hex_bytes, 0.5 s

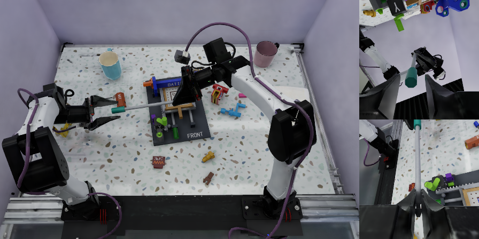R -17 729 469, -92 31 -22, -7 43 90, 10. L -211 750 444, 87 40 27, -15 -32 94, 43. Camera 949, 0 88 48, 100 0 0

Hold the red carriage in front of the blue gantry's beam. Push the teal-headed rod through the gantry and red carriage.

800800800800800800FFF7BD7B48818207EB8197FE
